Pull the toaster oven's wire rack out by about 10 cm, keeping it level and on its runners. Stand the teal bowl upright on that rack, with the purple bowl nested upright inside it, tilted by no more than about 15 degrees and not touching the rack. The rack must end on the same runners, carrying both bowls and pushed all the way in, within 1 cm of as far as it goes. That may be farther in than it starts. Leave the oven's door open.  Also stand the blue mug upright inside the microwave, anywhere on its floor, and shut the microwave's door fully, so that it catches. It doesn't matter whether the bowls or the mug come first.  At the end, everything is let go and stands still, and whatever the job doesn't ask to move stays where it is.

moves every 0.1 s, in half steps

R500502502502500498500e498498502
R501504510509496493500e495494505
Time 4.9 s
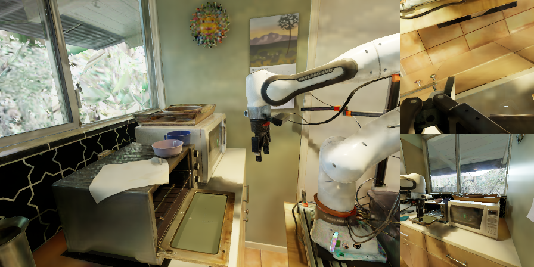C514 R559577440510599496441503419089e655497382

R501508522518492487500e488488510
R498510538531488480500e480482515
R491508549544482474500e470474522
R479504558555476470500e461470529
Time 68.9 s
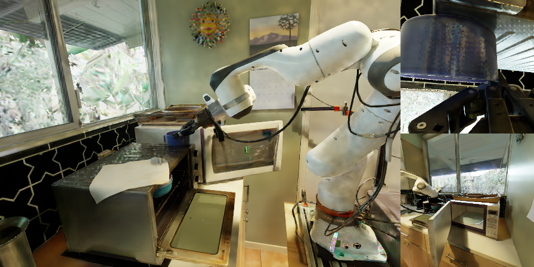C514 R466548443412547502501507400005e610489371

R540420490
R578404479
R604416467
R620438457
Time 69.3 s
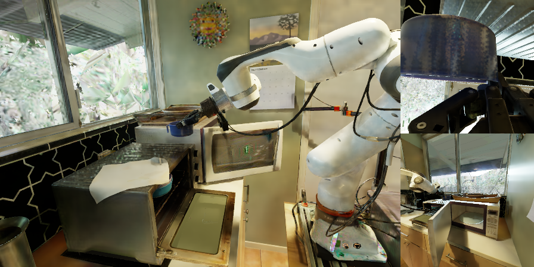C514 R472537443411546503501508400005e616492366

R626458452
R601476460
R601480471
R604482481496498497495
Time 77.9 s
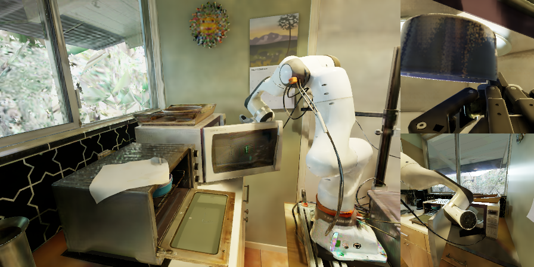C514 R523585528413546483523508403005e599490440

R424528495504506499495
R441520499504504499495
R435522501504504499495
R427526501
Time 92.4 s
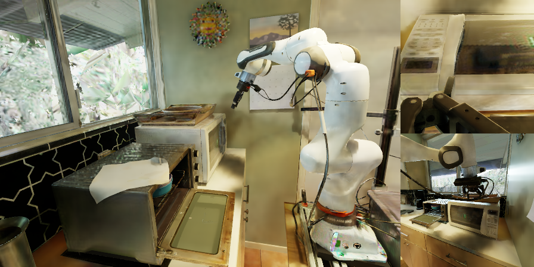C514 R545536548460591513469500405089e604484424

done
